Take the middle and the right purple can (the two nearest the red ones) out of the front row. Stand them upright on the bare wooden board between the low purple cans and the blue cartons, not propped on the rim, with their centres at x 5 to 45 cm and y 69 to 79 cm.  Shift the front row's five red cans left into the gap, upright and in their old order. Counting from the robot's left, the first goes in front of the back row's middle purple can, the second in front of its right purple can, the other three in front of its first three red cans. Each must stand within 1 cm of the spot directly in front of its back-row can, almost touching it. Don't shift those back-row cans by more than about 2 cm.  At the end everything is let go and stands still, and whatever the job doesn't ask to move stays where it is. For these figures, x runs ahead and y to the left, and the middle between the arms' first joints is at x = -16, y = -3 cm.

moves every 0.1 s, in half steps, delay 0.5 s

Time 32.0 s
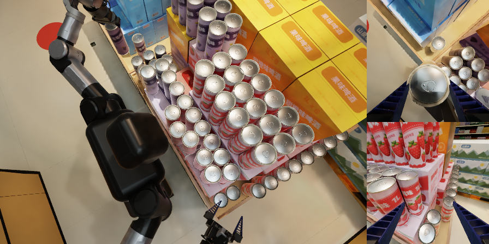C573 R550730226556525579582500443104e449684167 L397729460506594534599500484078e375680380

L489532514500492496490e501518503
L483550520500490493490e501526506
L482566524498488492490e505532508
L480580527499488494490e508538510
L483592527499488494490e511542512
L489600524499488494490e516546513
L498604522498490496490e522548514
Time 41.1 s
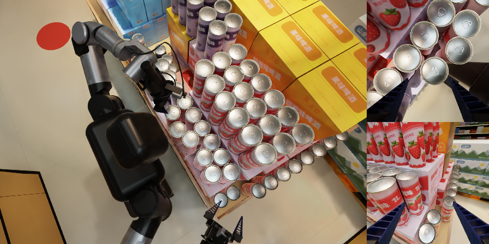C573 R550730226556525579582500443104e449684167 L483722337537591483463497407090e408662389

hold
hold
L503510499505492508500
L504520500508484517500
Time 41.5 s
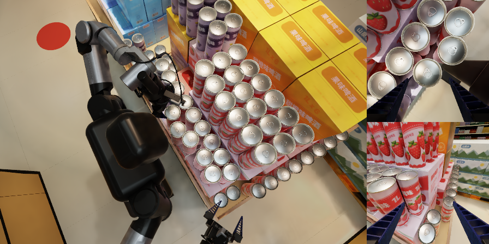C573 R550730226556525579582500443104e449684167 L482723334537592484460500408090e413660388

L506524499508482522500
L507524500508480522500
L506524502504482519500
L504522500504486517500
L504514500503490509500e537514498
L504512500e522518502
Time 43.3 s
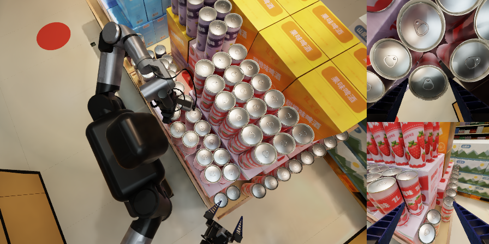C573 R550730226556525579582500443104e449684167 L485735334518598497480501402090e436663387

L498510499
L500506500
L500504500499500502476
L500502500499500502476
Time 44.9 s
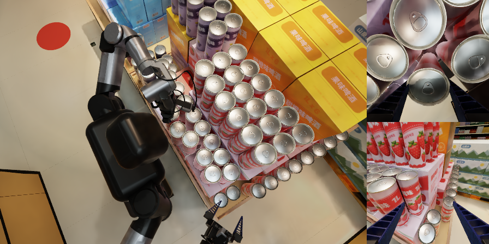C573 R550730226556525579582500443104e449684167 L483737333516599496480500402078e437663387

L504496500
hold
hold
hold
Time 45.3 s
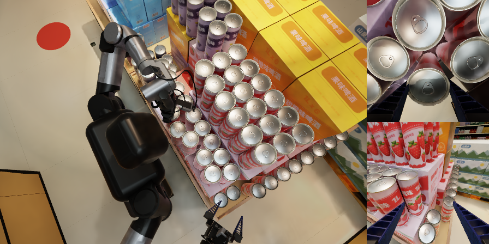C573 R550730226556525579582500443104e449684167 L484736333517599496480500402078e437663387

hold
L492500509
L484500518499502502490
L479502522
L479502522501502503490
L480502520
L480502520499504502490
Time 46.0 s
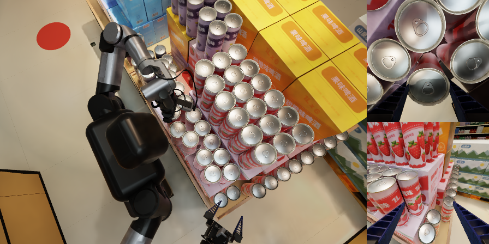C573 R550730226556525579582500443104e449684167 L485736334518598497480500402078e435663387

L480502523
L482502524
L481504521500502500490
L481504521
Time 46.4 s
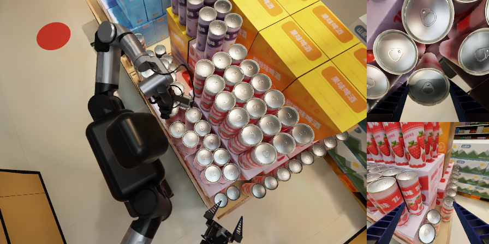C573 R550730226556525579582500443104e449684167 L481735339517598497478501402078e429663389

L483502522499502502490
L483502522
L483502522
L483502522499502502490
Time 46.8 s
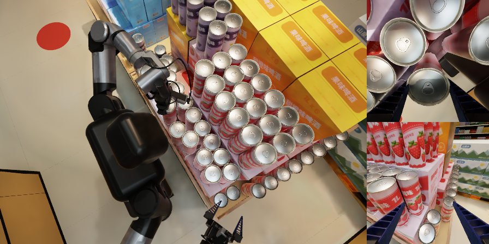C573 R550730226556525579582500443104e449684167 L478735344517598496476500403078e422664390

L483504522
L482504524
L482502524
L483504522
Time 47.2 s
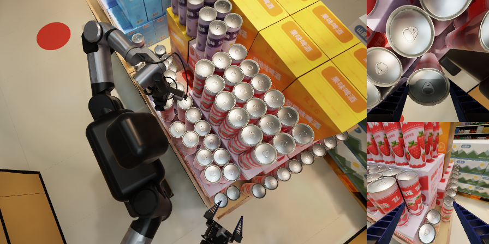C573 R550730226556525579582500443104e449684167 L475735349517598496475500403078e415664390

L483504522
L483504522
L483504522
L483504522
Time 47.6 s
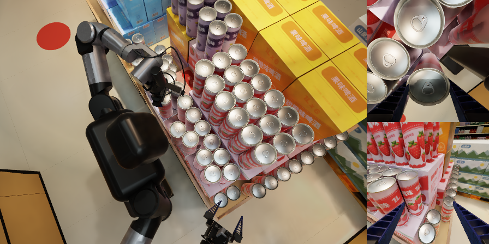C573 R550730226556525579582500443104e449684167 L472735354517598496473501404078e408665390

L483502522
L483502522
L483504522
L481504521
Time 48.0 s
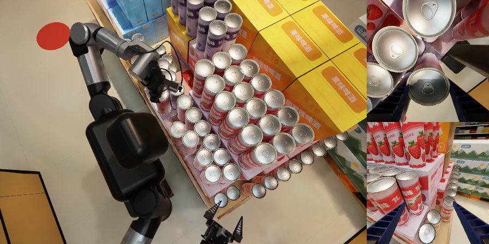C573 R550730226556525579582500443104e449684167 L469735359517598496473501404078e402665389

L483504522
L485504524
L485506524
L486506525
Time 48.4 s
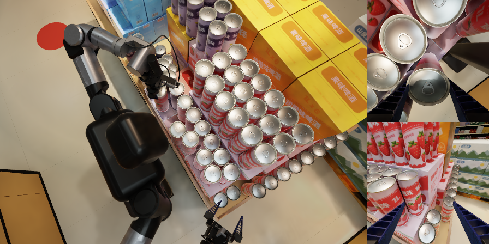C573 R550730226556525579582500443104e449684167 L466735364517599496473501404078e396665387

L489506521
L490506520
L492508512
L495508508
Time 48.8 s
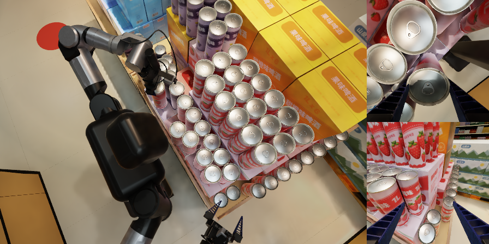C573 R550730226556525579582500443104e449684167 L463735369517599496473500404078e392665386

L498510503
L496510502
L498508499
L497504498
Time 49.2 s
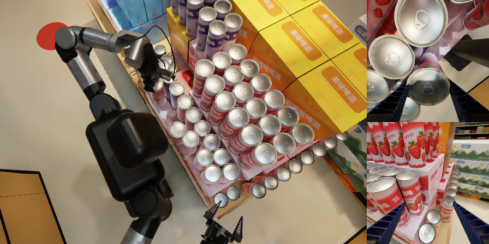C573 R550730226556525579582500443104e449684167 L462736373517599496473500404078e389665384

L497504498500500500514
L498504496500500500514
L498504496499500502510
L497504498
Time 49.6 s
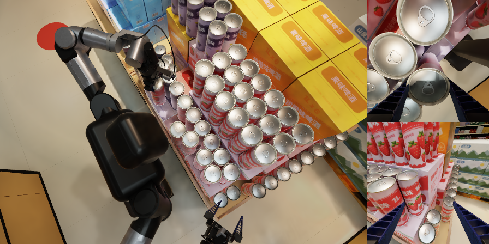C573 R550730226556525579582500443104e449684167 L461737374517599496474500404078e388665384

L497504498
L497504498
L497490498
L498478499
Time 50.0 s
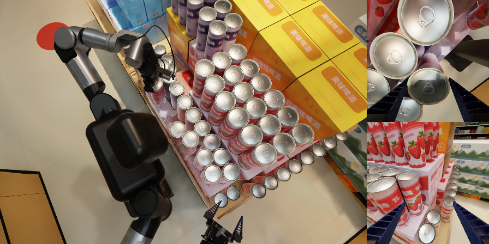C573 R550730226556525579582500443104e449684167 L462737373517598496474501404090e388665384

L503468502
L503468502
L503468502
L504468500
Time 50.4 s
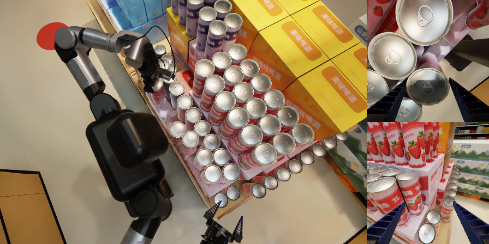C573 R550730226556525579582500443104e449684167 L461737373516599495474499404090e389665384

L504468500
L504470500
L504480500
L504492500
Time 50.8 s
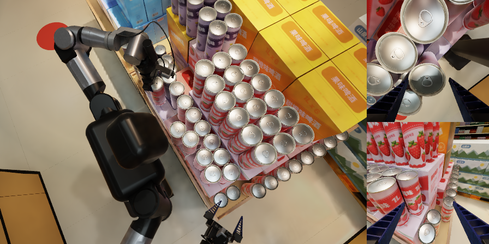C573 R550730226556525579582500443104e449684167 L461731373516599495474500403090e389665384

hold
hold
L507498497e503500502
L520496487498500499500e522500510
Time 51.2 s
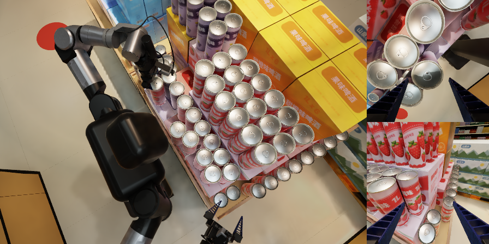C573 R550730226556525579582500443104e449684167 L461726373516599495474500404090e389665384

L538494470496500500500e546498518
L554494454494502501500e571496522
L563494439495504504500e595494523
L569492423497504505500e612490518
L567490410498502506500e623486505
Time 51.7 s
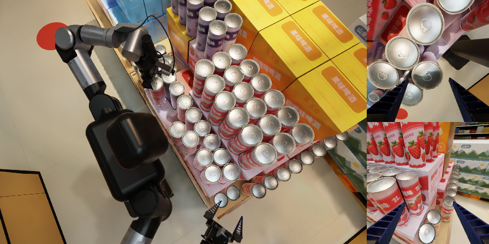C573 R550730226556525579582500443104e449684167 L463726372516599495474499403090e393665386

L562492400500502507500e630484491
L554494394501504510500e631482475
L543498390503504509500e626480460
L531500394506500509500e617480447
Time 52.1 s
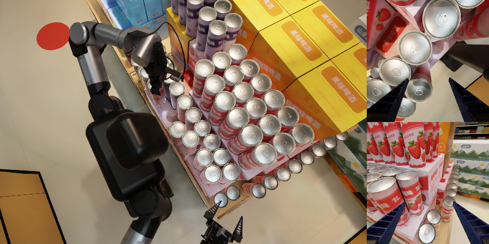C573 R550730226556525579582500443104e449684167 L475725360514599491473495404090e410663389

L519504400509500508500e603482440
L511506412509500508500e588484438
L503508428509502508500e569488442
L499506447508500505500e548490455
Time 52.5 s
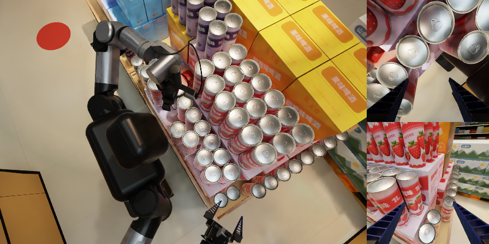C573 R550730226556525579582500443104e449684167 L486724338507599492473494404090e435660385

L498504470e527494472
L499502490e508498491
hold
hold
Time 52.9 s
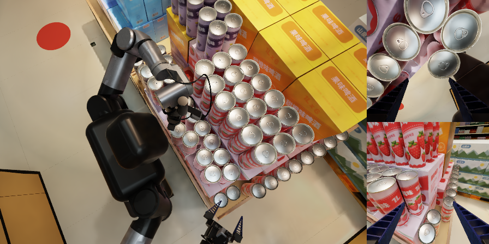C573 R550730226556525579582500443104e449684167 L489725319501600498473498404090e453657374

hold
hold
L505504492
L511506483
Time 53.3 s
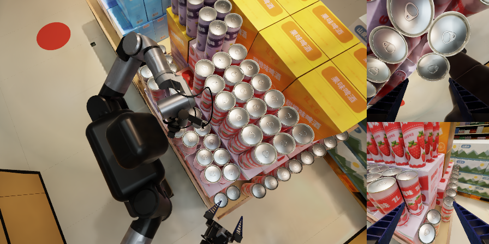C573 R550730226556525579582500443104e449684167 L488726316500600500474500404090e459656369

L513508480
L512510482e526522489
L507516490e523528498
L502522494
L498516499
L497514501
L499516502
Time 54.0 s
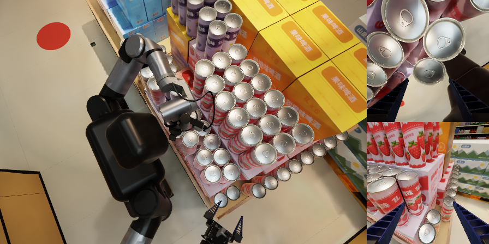C573 R550730226556525579582500443104e449684167 L491728312501600501474501404090e462658368

L499518502
L498518499
L498516499
L497514501e507518504
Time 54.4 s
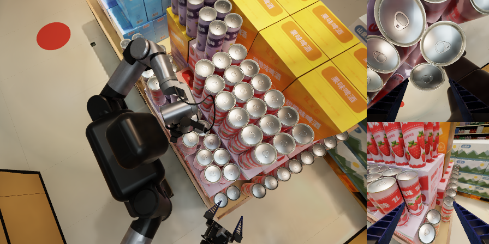C573 R550730226556525579582500443104e449684167 L491731312500600500474500404090e464661367

L497514501e507518504
L498508499
L500506500
L500508500
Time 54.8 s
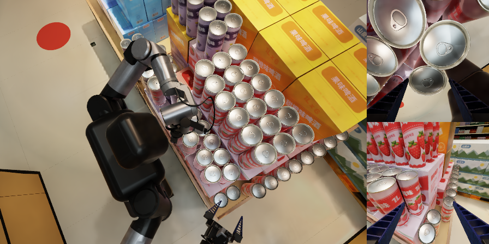C573 R550730226556525579582500443104e449684167 L491734311500600500474500404090e465662368

L497510501
L497510501
L497510501
L498510499
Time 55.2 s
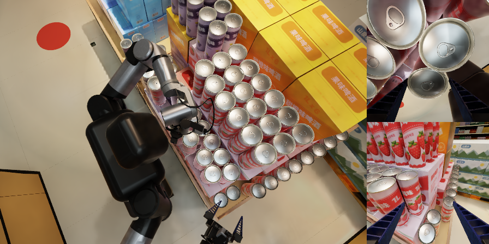C573 R550730226556525579582500443104e449684167 L491735312500600500474500404090e465664368

L498508499500502500476
L499504502500500500476
L499502502500500500485
L497502501499500502489
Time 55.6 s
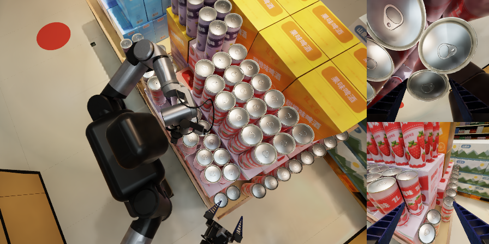C573 R550730226556525579582500443104e449684167 L491737312500600500474500404090e466665368

L498502499499500502489
L498502499499500502489
L498492499
L498484499
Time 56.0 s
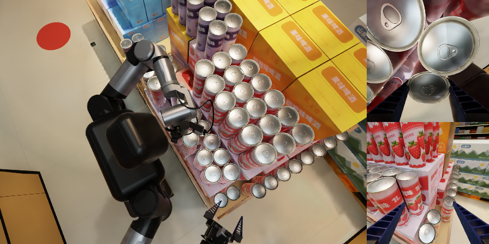C573 R550730226556525579582500443104e449684167 L491738312501600500473500404077e466665368

L500484500
L507488500
L504492500
L504492500
L504492500
L503492499
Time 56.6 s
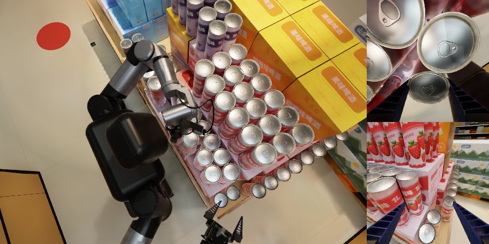C573 R550730226556525579582500443104e449684167 L490737312499600500473500404077e466665368

L503496499
hold
hold
hold
L500498512
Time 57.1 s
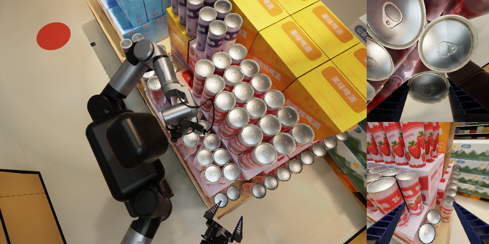C573 R550730226556525579582500443104e449684167 L491736312499600500473500404077e465665369

L498498522
L494500527
L494502527
L494502527
L493504529
L492504528
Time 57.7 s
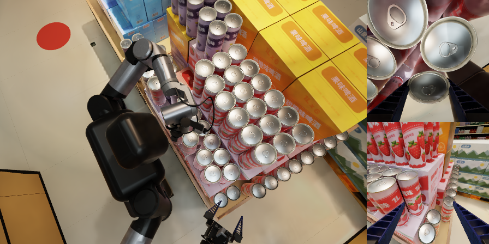C573 R550730226556525579582500443104e449684167 L491735314500600500473500404077e464665370

L490502527
L488502526
L488502526
L484502525e474490514
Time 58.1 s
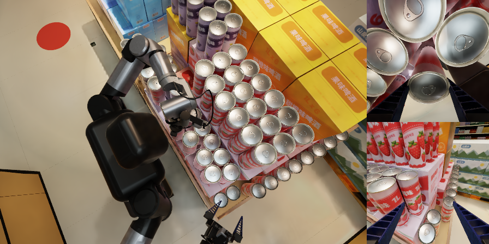C573 R550730226556525579582500443104e449684167 L490735320500600500473500404077e460665374

L482502524e471488515
L484502525
L485504524
L483504522
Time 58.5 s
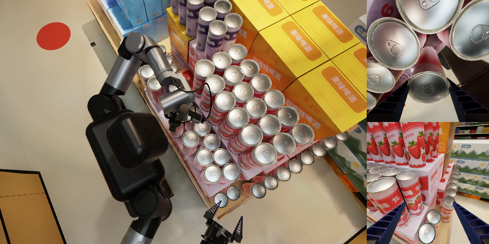C573 R550730226556525579582500443104e449684167 L488735325500600500473500404077e455665378

L482504524
L482502524
L482502524
L483502522
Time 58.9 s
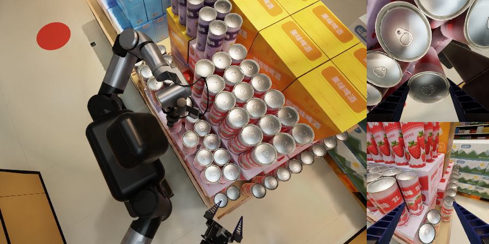C573 R550730226556525579582500443104e449684167 L486735330500600500473500404077e450664381

L482504524e470490509
L482504524e468490508
L482502524
L483502522
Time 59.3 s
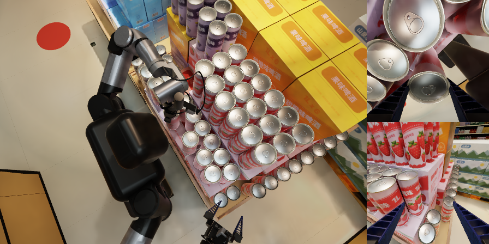C573 R550730226556525579582500443104e449684167 L483735335500600500473500404077e444664384

L483504522
L482504524
L482504524
L482502524
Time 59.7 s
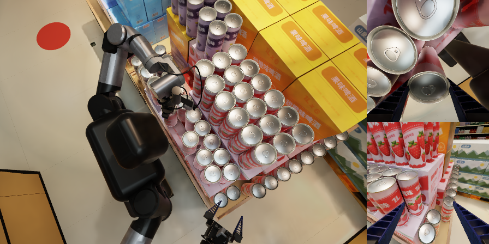C573 R550730226556525579582500443104e449684167 L480735340501600500473500404077e438663386

L483502522
L485504524
L485504524
L485504526
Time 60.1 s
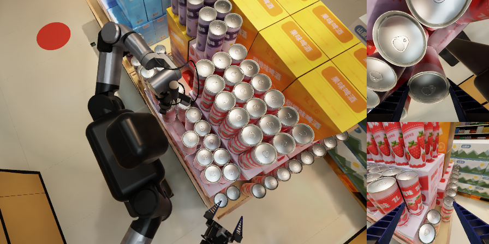C573 R550730226556525579582500443104e449684167 L477735345500600500473500404077e432664388

L487506527
L491508525
L491508521
L493508515e487494499
